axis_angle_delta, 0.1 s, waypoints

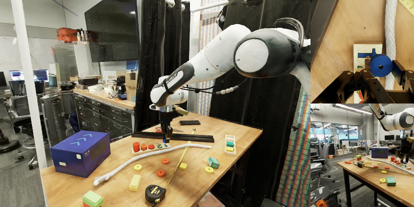R 657 -95 59, -1 1 -100, -88 48 2, 35. Camera 125 469 470, 71 -66 -25, -68 -73 -3

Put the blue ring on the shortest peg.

position: 1.0 -0.5 -1.6; rotation: -0.77 -0.64 0.03 0.7; gripper: 2.1
